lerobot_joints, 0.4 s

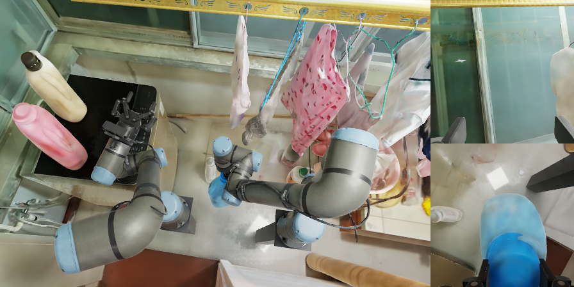R joints -15 -97 -133 -47 93 137, 208 55 867, -9 -12 -99, -87 -46 14, 49. L joints 113 -105 150 -239 -128 -3, 330 379 1299, 93 -29 21, -27 -96 -10, 87. Camera -128 62 2103, 37 5 -93, 14 -99 0
{"right_j1.pos": -14.6, "right_j2.pos": -96.9, "right_j3.pos": -132.6, "right_j4.pos": -47.2, "right_j5.pos": 93.4, "right_j6.pos": 136.8, "right_grip.pos": 56, "left_j1.pos": 113.1, "left_j2.pos": -104.8, "left_j3.pos": 150.3, "left_j4.pos": -239.5, "left_j5.pos": -128.5, "left_j6.pos": -3.4, "left_grip.pos": 100}

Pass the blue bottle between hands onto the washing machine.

{"right_j1.pos": -15.0, "right_j2.pos": -79.1, "right_j3.pos": -126.0, "right_j4.pos": -70.8, "right_j5.pos": 95.0, "right_j6.pos": 148.4, "right_grip.pos": 12, "left_j1.pos": 98.1, "left_j2.pos": -100.3, "left_j3.pos": 150.2, "left_j4.pos": -243.2, "left_j5.pos": -140.7, "left_j6.pos": -4.1, "left_grip.pos": 100}
